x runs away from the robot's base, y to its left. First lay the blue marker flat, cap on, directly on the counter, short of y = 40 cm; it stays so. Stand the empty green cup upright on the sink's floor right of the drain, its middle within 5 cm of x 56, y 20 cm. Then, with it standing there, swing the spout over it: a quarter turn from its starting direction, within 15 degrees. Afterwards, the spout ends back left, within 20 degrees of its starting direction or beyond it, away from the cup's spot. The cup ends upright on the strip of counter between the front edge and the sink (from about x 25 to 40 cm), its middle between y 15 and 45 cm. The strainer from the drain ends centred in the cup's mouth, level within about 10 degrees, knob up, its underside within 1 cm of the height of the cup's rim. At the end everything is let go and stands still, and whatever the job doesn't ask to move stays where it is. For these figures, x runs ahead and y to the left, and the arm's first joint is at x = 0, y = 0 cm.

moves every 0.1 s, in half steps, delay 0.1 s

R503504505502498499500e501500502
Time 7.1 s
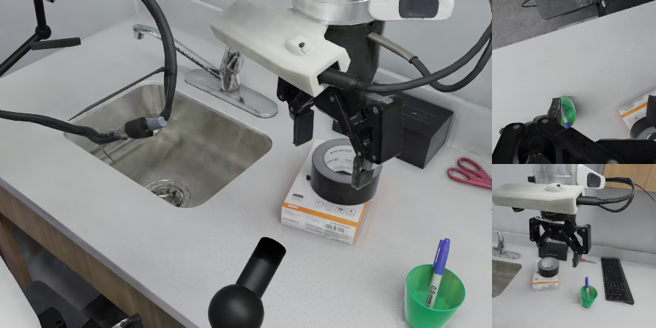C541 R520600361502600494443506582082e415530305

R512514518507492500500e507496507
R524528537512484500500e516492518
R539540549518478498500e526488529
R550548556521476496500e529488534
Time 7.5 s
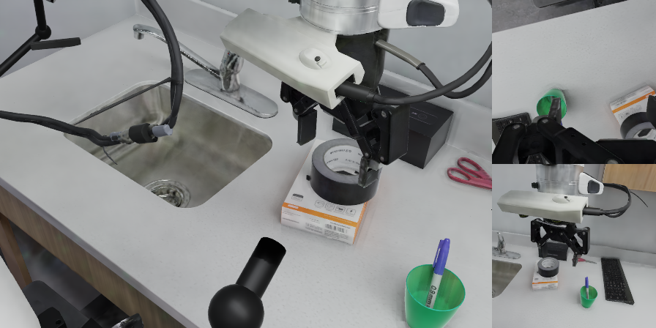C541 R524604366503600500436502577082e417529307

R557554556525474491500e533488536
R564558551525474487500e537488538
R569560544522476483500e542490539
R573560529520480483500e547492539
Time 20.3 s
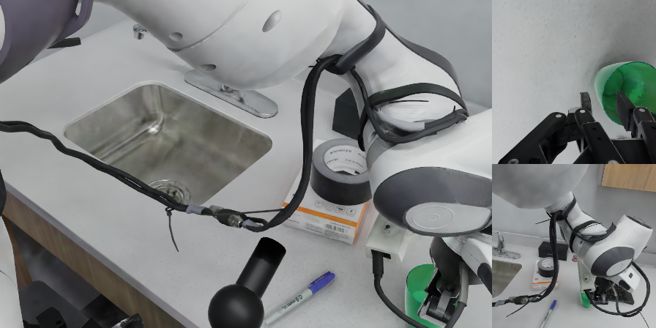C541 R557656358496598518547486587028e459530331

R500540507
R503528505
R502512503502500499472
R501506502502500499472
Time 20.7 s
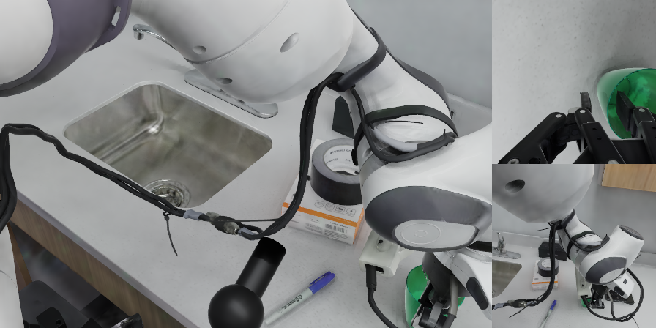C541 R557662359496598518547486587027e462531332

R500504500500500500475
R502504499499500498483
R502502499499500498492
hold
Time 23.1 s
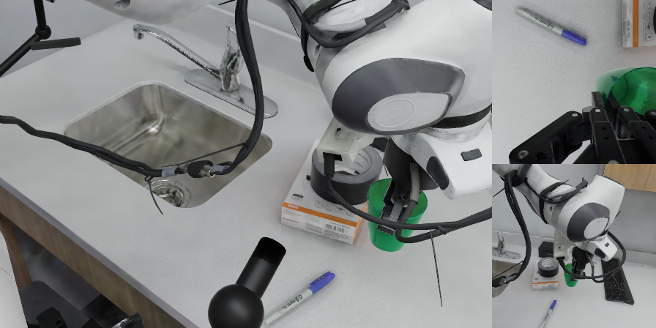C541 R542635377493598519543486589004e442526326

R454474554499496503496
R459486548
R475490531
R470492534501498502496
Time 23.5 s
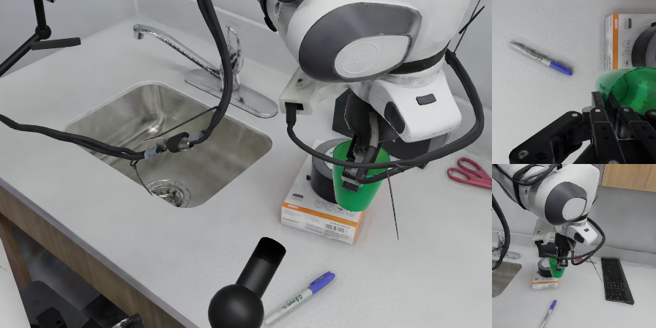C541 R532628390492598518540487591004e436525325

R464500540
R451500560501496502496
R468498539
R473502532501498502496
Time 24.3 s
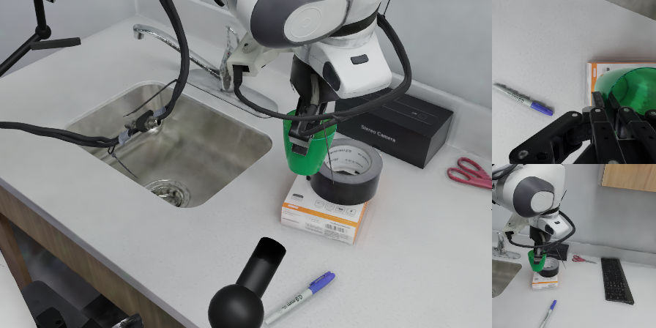C541 R517628406489598518536487592004e433525326

R467504541
R449506561501496502496
R471504540
R477504534501498502496
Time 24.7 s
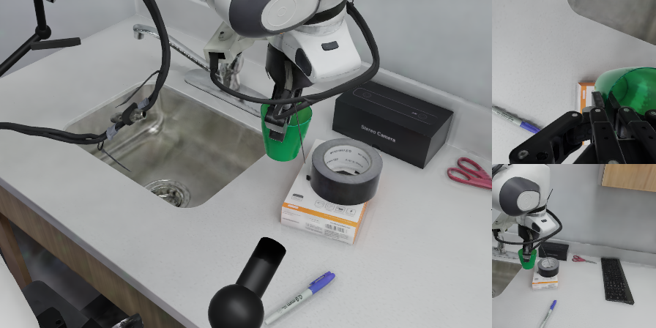C541 R510629415487598518534487593004e433525327

R469506544
R451506565499496503496
R471504540
R478510533501498502496
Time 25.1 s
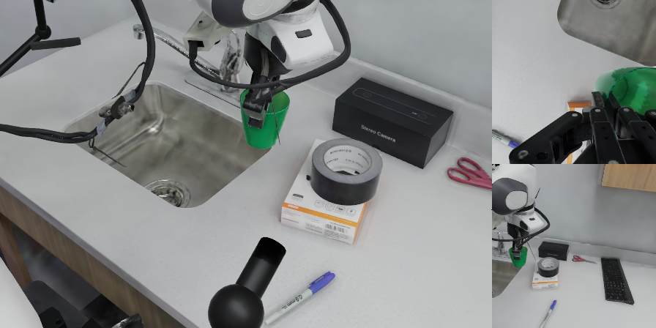C541 R501630425486597517532488594004e434525330

R472516542501496502496
R455522563
R472514542
R483522530501498502496
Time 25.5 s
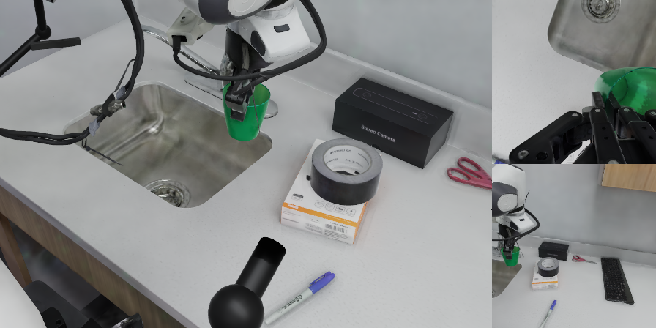C541 R495633433485597517530488595004e436526333

R480536535502496503496
R467552552502496503496
R481534536
R491534523500498500496
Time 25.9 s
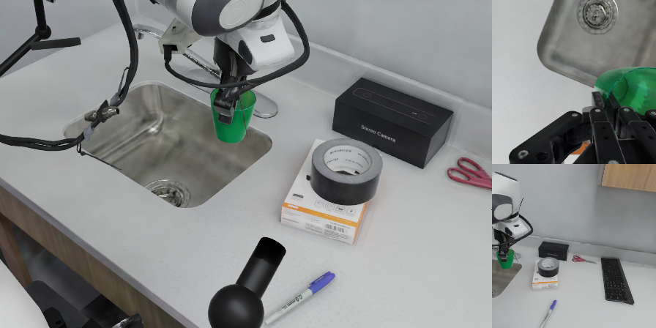C541 R489641441483597518527488595004e441527339

R492546522
R484570534501496502496
R492546524
R496538519501498502496
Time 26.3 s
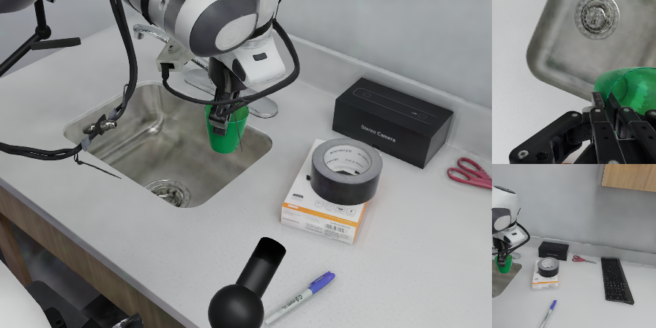C541 R487652445482597517525488596004e446529345

R494546520
R489574526499496503496
R496552519
R496540517
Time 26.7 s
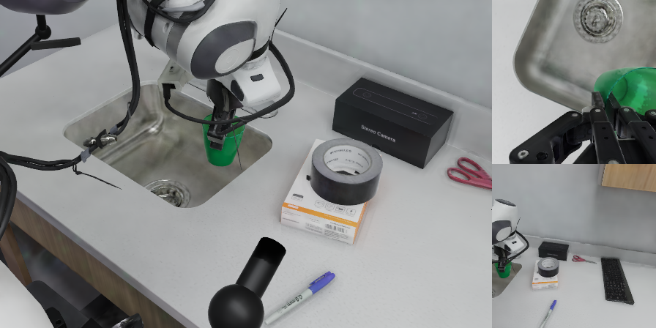C541 R486662448480597516524488597004e451532351

R490546518502498499496
R485574524
R493552519
R494540516501500494496
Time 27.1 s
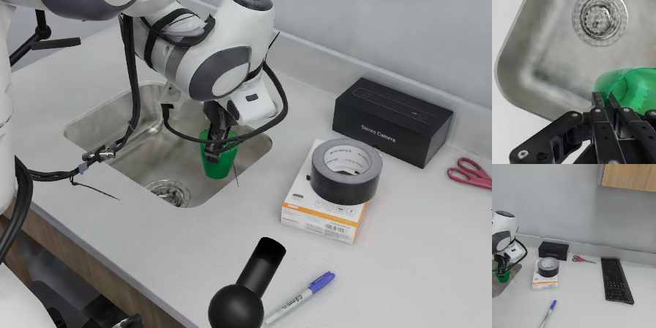C541 R483673451480597517522488597004e456536358

R488546515500500493496
R479574519501500490496
R491554513500500493496
R496540512500502493496
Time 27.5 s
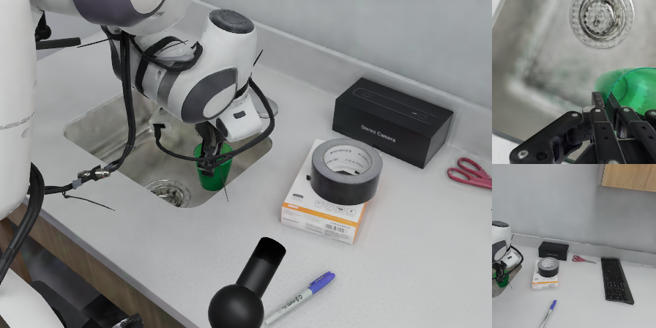C541 R480683454485597517521487597004e458541364

R491540513500502493496
R484556515500500493496
R487552513500500493496
R498524508
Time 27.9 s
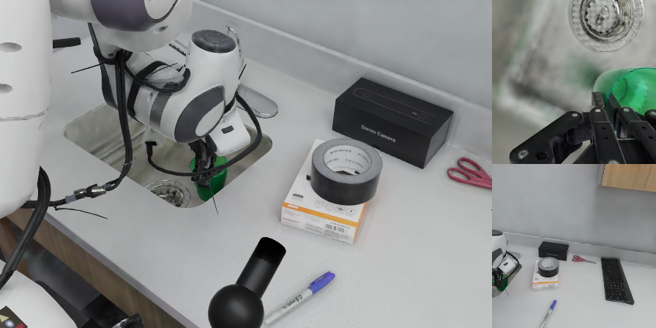C541 R478693456490598516520486597004e459545371

R500518504
R501522502
R504524502
R500520504
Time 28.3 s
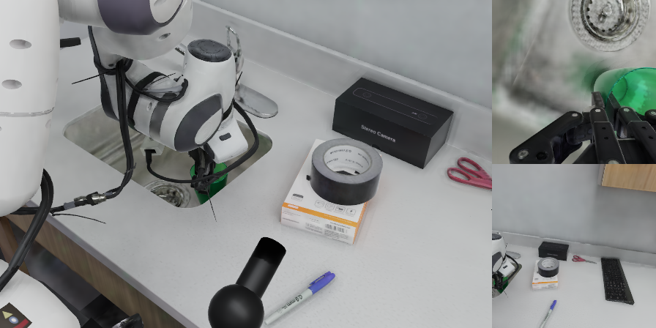C541 R478698457491598516520486597004e459548374

R499508503
R501510502
R501514502
R501518502
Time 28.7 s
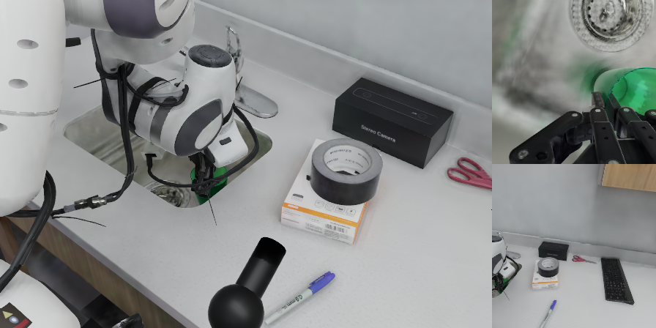C541 R478699457491598516520486597004e460549375

R500512504
R499506503
R500508500
R500508500500500500524
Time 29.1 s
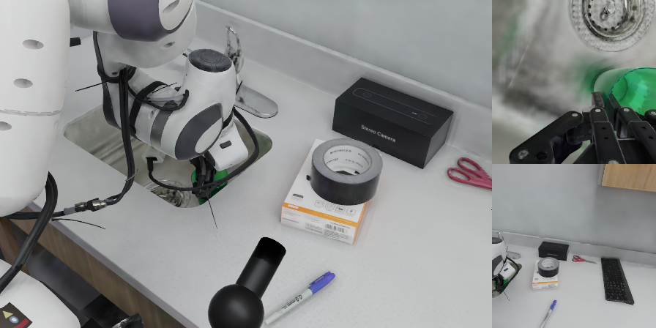C541 R478700457491598517520485597004e461550376

R500506500500500500524
R500506500500500500522
R499502503500502500514
R499502503500502500506
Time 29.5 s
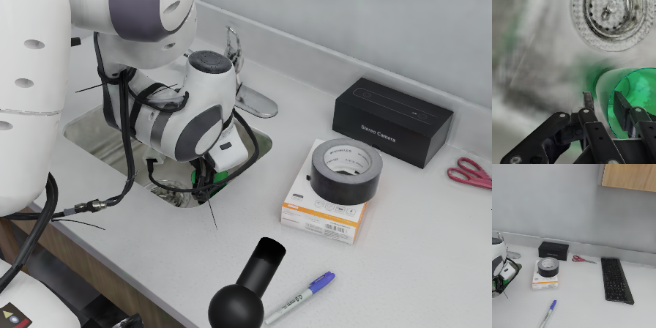C541 R478701457491598516520486597025e461551376

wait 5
R500498500
hold
R503452493
R505406485501498502500
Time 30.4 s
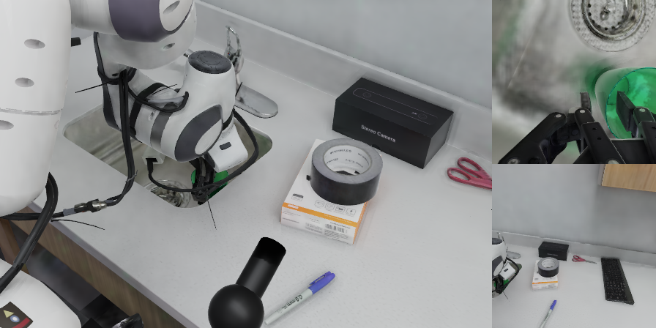C541 R478701457492598517521485597028e460549375

R501370483506490513511
R494376487510484522511
R494392502512482526519
R487392509513482525511
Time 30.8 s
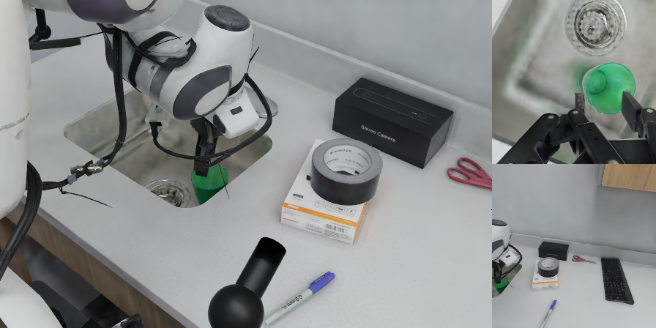C541 R479677456481596521515482597039e457538361

R474394538513484525516
R472406556511484521508
R476444570507488515506
R478470566505492511500
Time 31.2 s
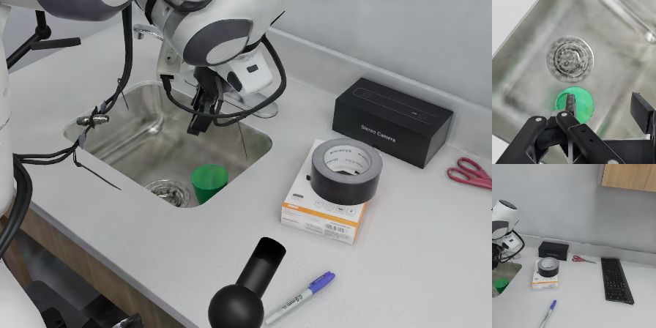C541 R473655467463589526507474596056e456535356

R480482561504494509500
R488484541502496506500
R487480542500496504500
R482482550502496506500
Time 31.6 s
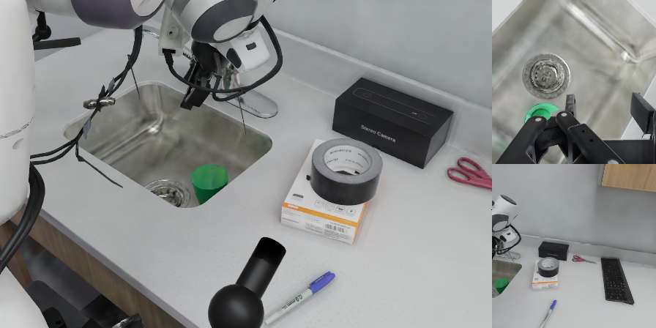C541 R470652476458587527505472596056e459539361

R478478569503494508500
R490486544502496506500
R490486540500496504500
R485480550503494505500
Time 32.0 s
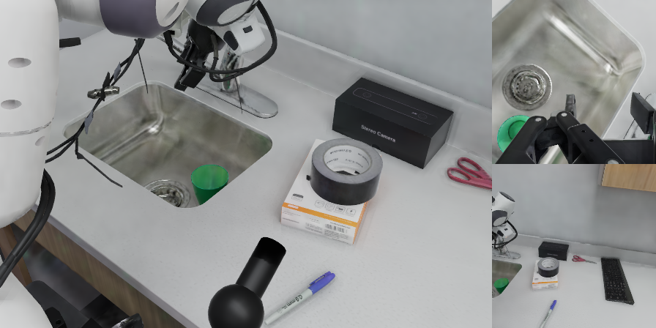C541 R467648487453584528504470595056e462544367

R477476567504494507500
R487486546502496506500
R490486540500496504500
R485478550502494506500
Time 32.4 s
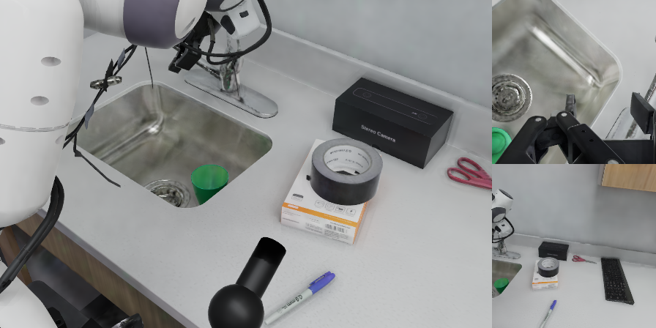C541 R463644498449581528502468595056e464549373

R480476565503494508500
R489488545500496504500
R495490532501496502500
R491486530501496502500
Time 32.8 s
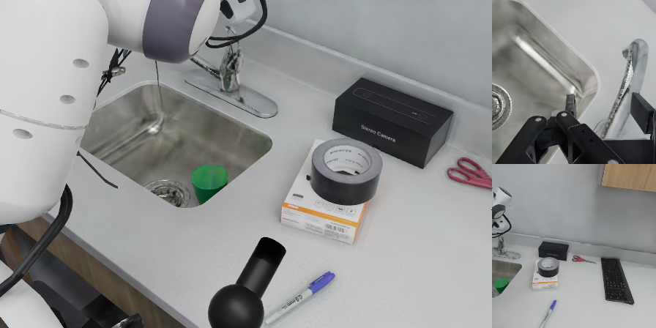C541 R460641508445578528500466594056e466555378

R488486534500498504500
R495494525500498504500
R499494517
R497492514
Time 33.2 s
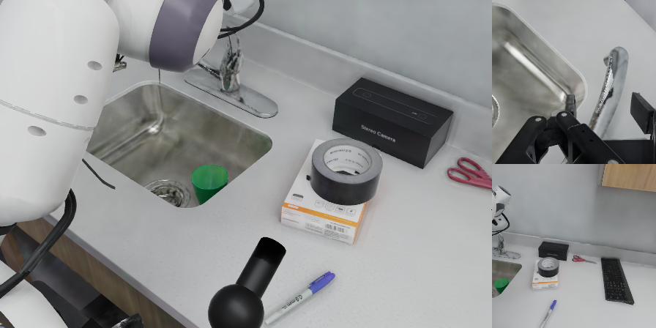C541 R458639514442576529500465594056e466560382

R494494513500498500500
R496498512
R499496513501498502500
R499496513
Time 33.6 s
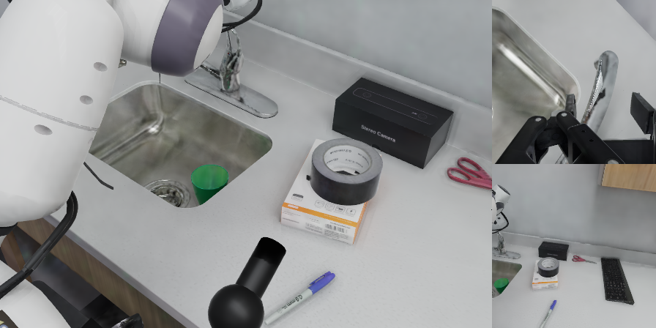C541 R457638517441576529499464593056e466562384

R498496508
hold
hold
hold
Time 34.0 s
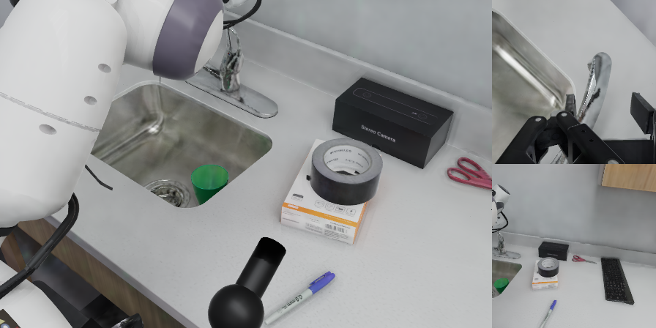C541 R457637519441575529499464593056e466563385

hold
hold
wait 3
R482522509498500501491
R464544518498500501491
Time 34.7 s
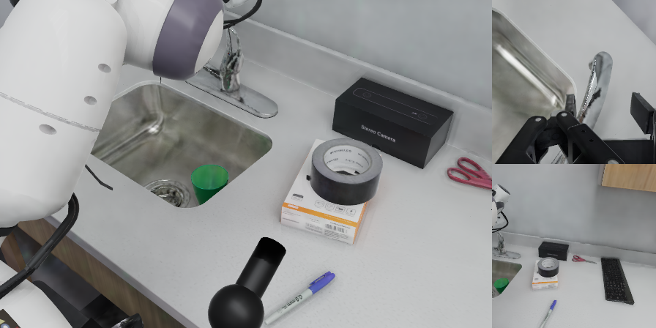C541 R456638518441575528499464593054e466564386

R457558525500502500493
R470546512501498497493
R477530491499492498493
R488514460498480497495
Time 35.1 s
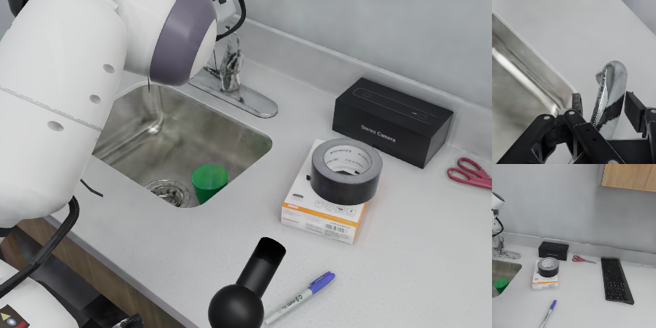C541 R449647521441576527498465594042e464567388

R493508433497472495500
R500500441497480495500
R508498442500480496500
R509502437502474496500
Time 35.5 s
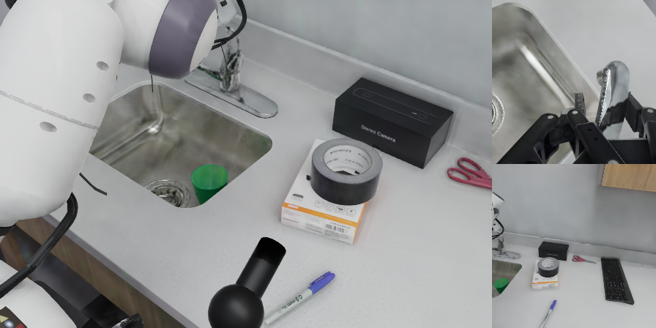C541 R448648510440579515480466592040e465563385

R510504441501478497500
R518500443503480498500
R521502441505476497500
R521502444503480501500
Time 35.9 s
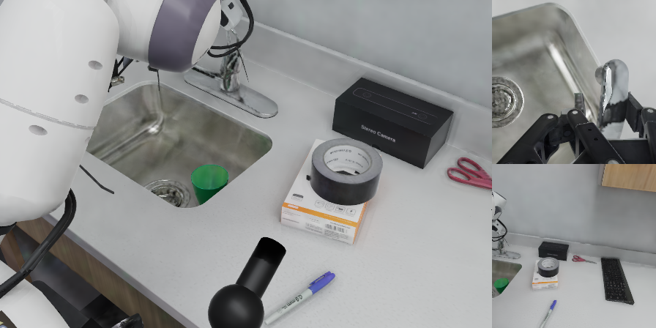C541 R451648499440580508465466587040e466559381

R529500448504482500500
R536502448509478499500
R533500452507482500500
R538500456507484503500
